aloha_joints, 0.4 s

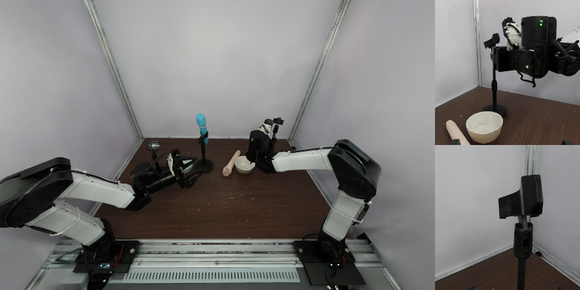R joints 43 100 59 39 78 2, 407 -248 267, 82 -57 0, -57 -82 0, 58. L joints -48 81 21 71 17 -3, 220 81 247, 41 -89 17, -91 -42 1, 73. Camera -187 11 670, 79 -2 -62, -1 -100 2
[-0.845, 1.413, 0.365, 1.231, 0.291, -0.054, 0.79, 0.745, 1.750, 1.038, 0.676, 1.359, 0.043, 0.62]

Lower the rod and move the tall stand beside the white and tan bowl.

[-0.845, 1.413, 0.365, 1.236, 0.291, -0.054, 0.80, 0.732, 1.757, 1.030, 0.667, 1.372, 0.040, 0.62]
